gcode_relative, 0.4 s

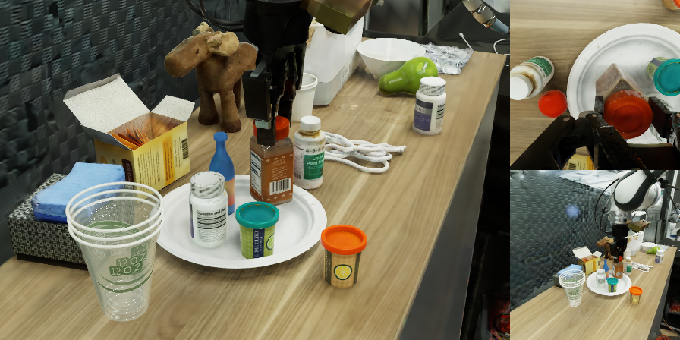R 594 -30 129, 0 0 -100, -15 99 0, 43. Camera 197 679 504, 45 -76 -47, -86 -51 0

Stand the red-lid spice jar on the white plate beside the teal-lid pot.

G91 G1 X4.3 Y6.6 Z-10.5 A0.0 B0.0 C0.0 S2.4
